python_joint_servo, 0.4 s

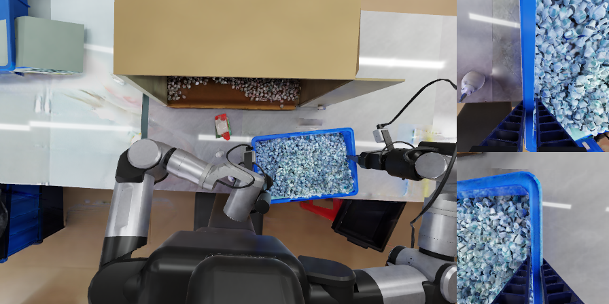R joints -4 -75 -3 -83 -94 83 -107, 288 -458 112, 12 33 -94, 15 -94 -31, 16. L joints -73 19 -73 -116 59 85 -30, 182 -111 113, 5 -25 -97, 17 -95 25, 15. Camera 303 7 936, -3 0 -100, 6 -100 0
right.servo_j([-0.078, -1.302, -0.050, -1.448, -1.647, 1.452, -1.862])
right.gripper.move(0.016)
left.servo_j([-1.276, 0.329, -1.274, -2.033, 1.031, 1.476, -0.531])
left.gripper.move(0.015)

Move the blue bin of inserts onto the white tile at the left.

right.servo_j([-0.073, -1.313, -0.062, -1.457, -1.651, 1.456, -1.857])
right.gripper.move(0.000)
left.servo_j([-1.280, 0.330, -1.266, -2.041, 1.038, 1.478, -0.530])
left.gripper.move(0.000)
